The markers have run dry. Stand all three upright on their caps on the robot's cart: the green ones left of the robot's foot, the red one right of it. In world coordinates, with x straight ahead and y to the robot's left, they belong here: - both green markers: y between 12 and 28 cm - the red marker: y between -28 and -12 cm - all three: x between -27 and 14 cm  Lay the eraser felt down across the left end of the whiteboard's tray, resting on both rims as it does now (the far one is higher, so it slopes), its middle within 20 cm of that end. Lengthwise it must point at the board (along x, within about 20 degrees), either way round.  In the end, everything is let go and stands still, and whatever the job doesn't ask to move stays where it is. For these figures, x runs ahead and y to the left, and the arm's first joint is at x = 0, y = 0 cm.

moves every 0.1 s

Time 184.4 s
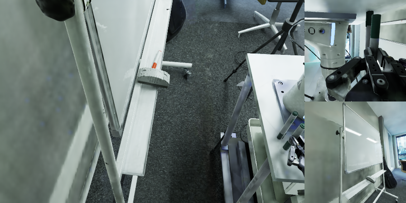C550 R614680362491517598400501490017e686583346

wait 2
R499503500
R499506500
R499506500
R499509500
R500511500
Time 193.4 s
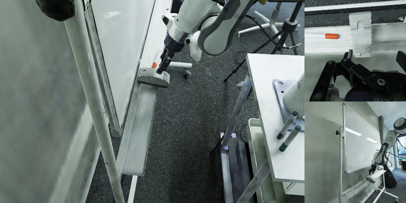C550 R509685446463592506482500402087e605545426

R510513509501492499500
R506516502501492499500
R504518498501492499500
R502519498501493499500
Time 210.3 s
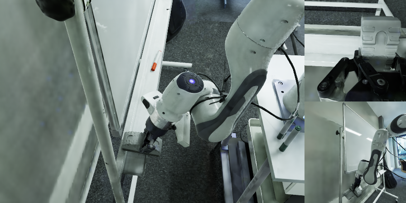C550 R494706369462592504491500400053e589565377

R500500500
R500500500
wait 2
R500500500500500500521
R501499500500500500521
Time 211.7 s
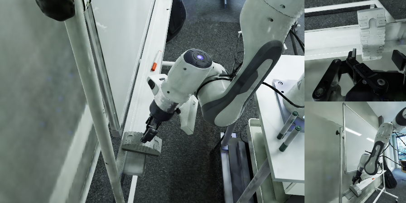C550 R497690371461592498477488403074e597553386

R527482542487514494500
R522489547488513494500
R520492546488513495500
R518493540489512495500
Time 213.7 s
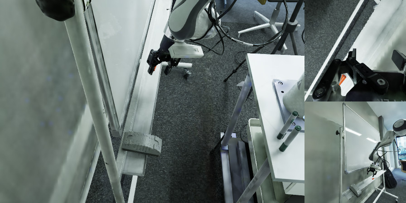C550 R507689440467593482417462460074e602548430

R502502529493512496500
R502503532493512496500
R502504534493513496500
R503505540493515495500
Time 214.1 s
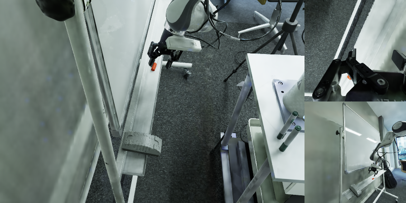C550 R508690451467593482411463473074e602549432

R502504531494512496500
R502505533494512495500
R502506534494513495500
R502507540495515494500
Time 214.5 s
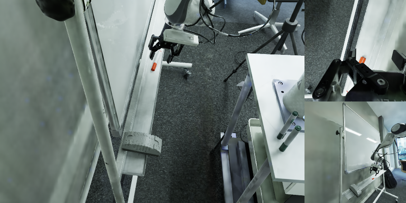C550 R509692463468593483407465488074e601551435

R502506532496511495500
R502507533496512494500
R501508534496513493500
R502509540496514492500
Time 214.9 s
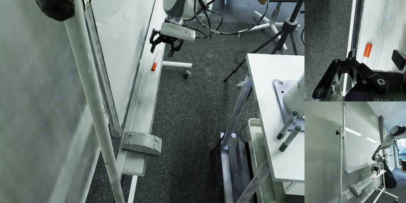C550 R510694474469594485405469502074e599554438

R501507532497511494500e492511510
R500511529497510494500
R499513524497510494500
R500514522497510494500
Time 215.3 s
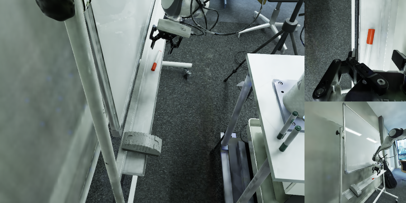C550 R510696484471595487405473513074e597557441

R500514520498508494500
R499512516498507495500
R498511510498505495500
R497510505498503496500
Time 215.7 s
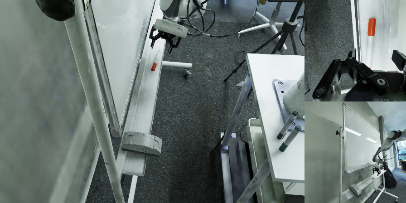C550 R510700489473596488405475520074e594561443

R497510502498502496500
R498510501499502496500
R499510501499502496500
R499509501499502496500
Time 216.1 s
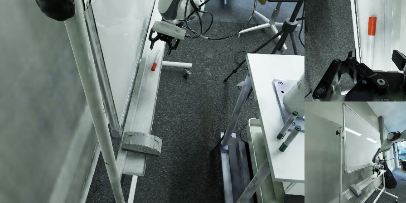C550 R509703489474596488405477523074e592563444

R499506501499501497500
R499503501
hold
hold
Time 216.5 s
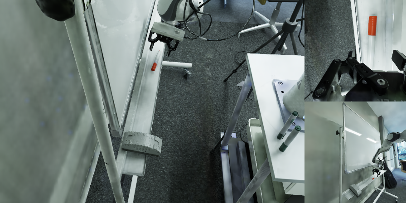C550 R509704489474596488406477524074e591564444

hold
hold
hold
hold
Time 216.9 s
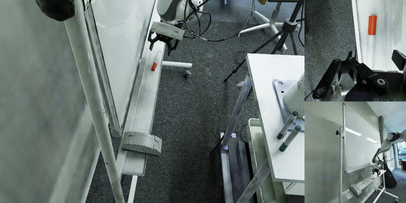C550 R509704489476596488405479524074e591564444

hold
hold
hold
R498505500500499499460
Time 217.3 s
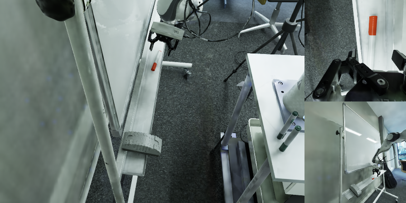C550 R509704489476596488405480524073e591564444

R495509500500499498460
R494512500500499498460
R494513500500500499465
R495513501500500500474
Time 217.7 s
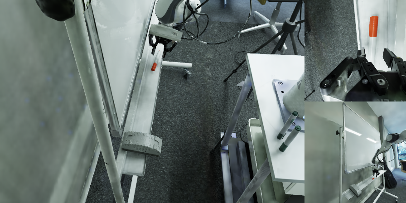C550 R508707489478597487404481523038e589566444

R496513502500500500484
R496511503500500501494
R496511503
R496508502
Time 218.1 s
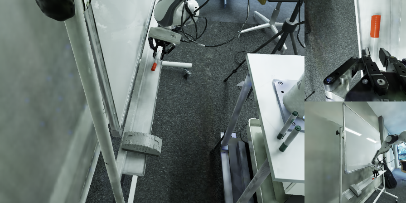C550 R508711489479597487404482523027e588569445

R496506502
R496505502
R496504502
R496504502
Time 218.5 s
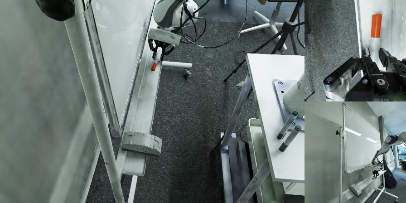C550 R507712489479597487404483523027e587570445

R496505502
R496505502
R497504501
R498503501
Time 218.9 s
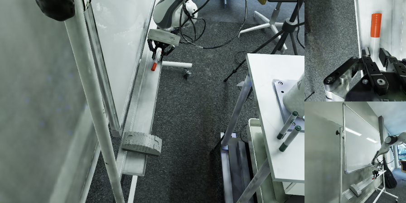C550 R507713489479597487404483523027e586571445

R498503501
R498502500
R498502500
R498502500
R499502501
R500502501
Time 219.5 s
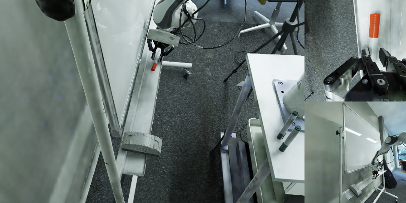C550 R506713490478597487404482523027e586571446

R501502500
R501502500
R502502500
R502502499
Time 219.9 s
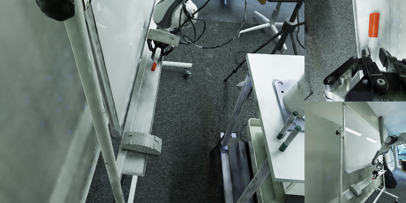C550 R506713490477597487405481523027e587571446

R502502499501500500473
R502502499501500500473
R503502499500500499475
R503499498500500499482
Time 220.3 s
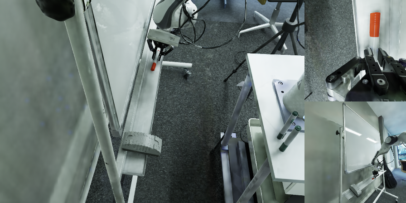C550 R506713490477597487405480523017e586572446

R503499498500500499482
R503499498500500499482
R503499498
R503499498
R503499498
R503499498
R503499498
R503499498
R503499498
R503499498
R503499498
R503499498
R503499498
R503499498
R502493498
R501487498
R503477498501501498490
R504466498502502497490
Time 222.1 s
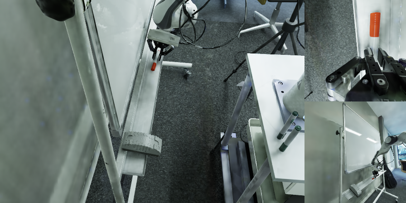C550 R506712490478597488405481523017e587570445

R510451498504505494490
R515438497506507491490
R530439492508511486490
R539441489510514484490
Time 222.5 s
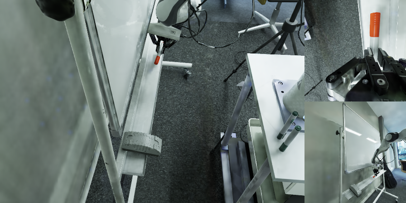C550 R512702492487599498404488527017e588563436

R544448485511515484490
R548457483511515484490
R543469486508512487490
R544474488508512487490
